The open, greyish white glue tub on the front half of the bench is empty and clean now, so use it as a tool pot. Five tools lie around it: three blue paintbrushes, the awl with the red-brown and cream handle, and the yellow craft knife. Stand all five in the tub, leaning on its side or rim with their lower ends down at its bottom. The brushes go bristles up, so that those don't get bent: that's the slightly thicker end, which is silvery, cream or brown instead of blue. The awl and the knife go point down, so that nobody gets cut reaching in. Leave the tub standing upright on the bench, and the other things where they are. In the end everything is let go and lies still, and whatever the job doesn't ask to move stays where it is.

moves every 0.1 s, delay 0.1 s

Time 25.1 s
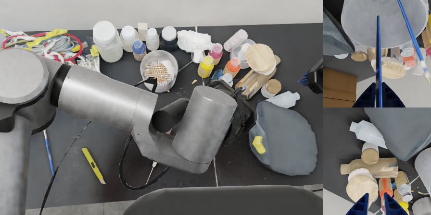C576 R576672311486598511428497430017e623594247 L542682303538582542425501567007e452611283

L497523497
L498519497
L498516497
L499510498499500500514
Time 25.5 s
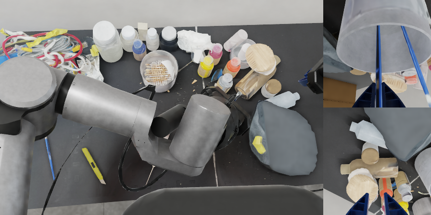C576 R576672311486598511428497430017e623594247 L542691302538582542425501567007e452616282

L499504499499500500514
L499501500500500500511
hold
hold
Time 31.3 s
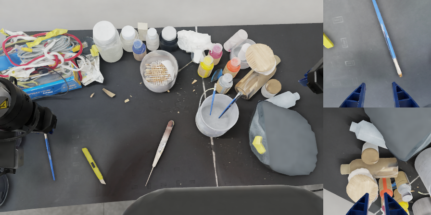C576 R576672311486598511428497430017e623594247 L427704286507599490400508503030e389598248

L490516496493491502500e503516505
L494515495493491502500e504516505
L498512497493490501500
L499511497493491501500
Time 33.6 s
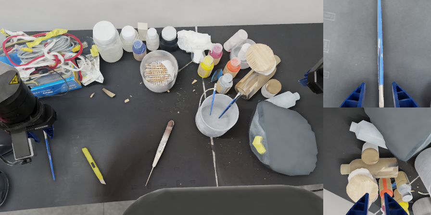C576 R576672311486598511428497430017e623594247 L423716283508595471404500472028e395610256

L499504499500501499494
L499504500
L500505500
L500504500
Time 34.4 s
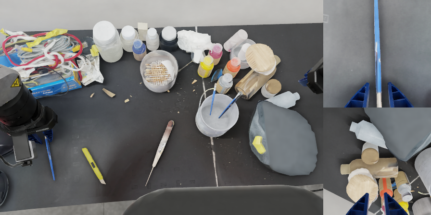C576 R576672311486598511428497430017e623594247 L423719282509595470404500472021e396612256

L500503501
L500504501
L500504501
L500500500
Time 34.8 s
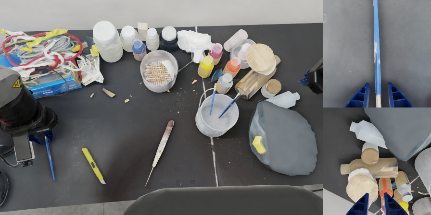C576 R576672311486598511428497430017e623594247 L423720282509595470404500472021e396612256

hold
L500499500
hold
L500500501500500500480
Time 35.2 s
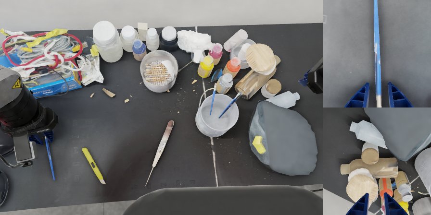C576 R576672311486598511428497430017e623594247 L423720282509595470404500473021e396612256

L500501501500500500480
L504485501503504498492
L508469502507507496500
L524463507511511494500
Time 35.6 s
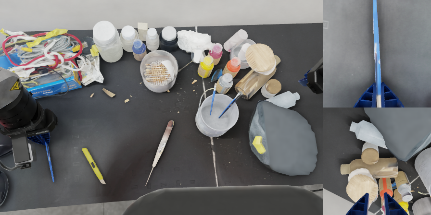C576 R576672311486598511428497430017e623594247 L424715281510596473403504477005e394609254

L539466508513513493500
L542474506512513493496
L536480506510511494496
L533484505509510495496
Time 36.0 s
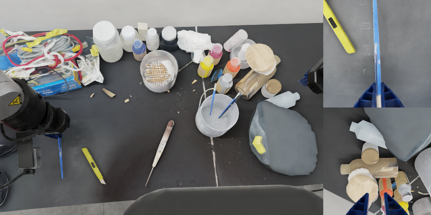C576 R576672311486598511428497430017e623594247 L437705283514598485401513494004e391602251

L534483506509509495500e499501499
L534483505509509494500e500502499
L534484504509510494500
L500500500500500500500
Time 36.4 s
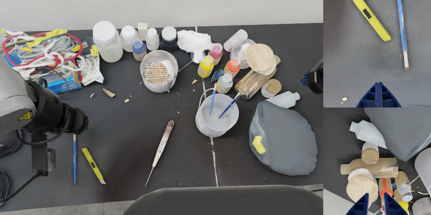C576 R576672311486598511428497430017e623594247 L450699286520598496402520509000e391601251

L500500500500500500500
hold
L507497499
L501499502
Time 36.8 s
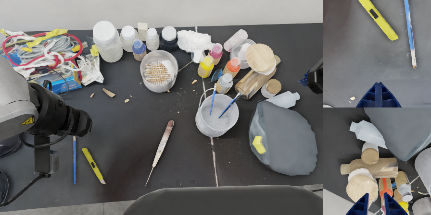C576 R576672311486598511428497430017e623594247 L452699285520598496403520511000e391602251

L501499502
L492508500498499502530
L483517498495498504530
L481520495493497505522
L485519495494496505500
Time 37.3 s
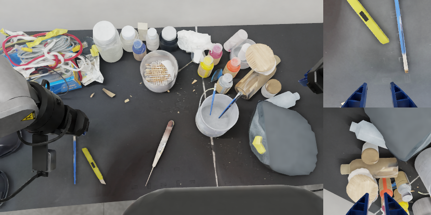C576 R576672311486598511428497430017e623594247 L447704285516598492402517507030e392604252

L490516496494497504500
L492515496493497505500
L494512498494497505500
L496511499494497505500
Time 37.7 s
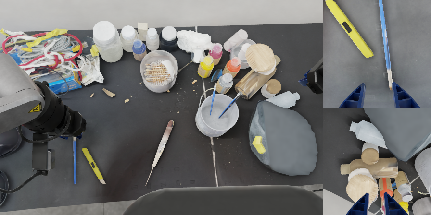C576 R576672311486598511428497430017e623594247 L443710283511598483401511502030e395608255

L497509499494497504500
L498508499494497504500
L499505500496498503500
L500504501497498503500
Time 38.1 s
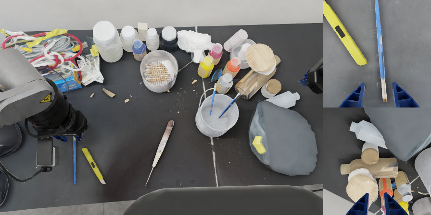C576 R576672311486598511428497430017e623594247 L443713282507597477400506497030e398611259

L499505500497498503500
L500505500496499503500
L500505500497499503500
L500505501498499502500
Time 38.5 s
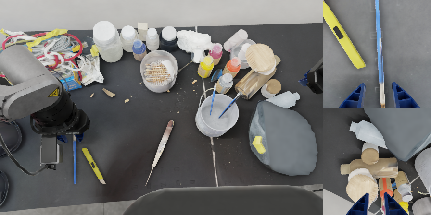C576 R576672311486598511428497430017e623594247 L443715282503596472400502495030e401613262

L499505500498499502500
L499503500
hold
hold
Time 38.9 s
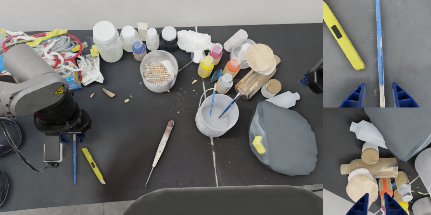C576 R576672311486598511428497430017e623594247 L442716282502595470400500494030e402614263

hold
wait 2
L500502499499499500490
L499504499499499500490
L498506498499499500494
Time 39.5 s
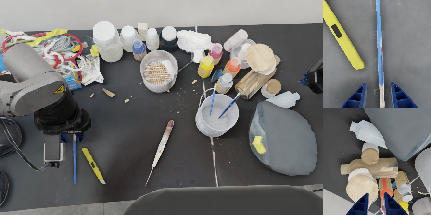C576 R576672311486598511428497430017e623594247 L442717282502595469400500493021e403615263

L498505498
L500505498
L500505499
L499507498
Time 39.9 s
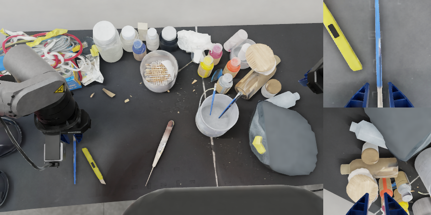C576 R576672311486598511428497430017e623594247 L442718282502595469400500492021e403616263

L499505499
L500504499
L500504499
L500505499
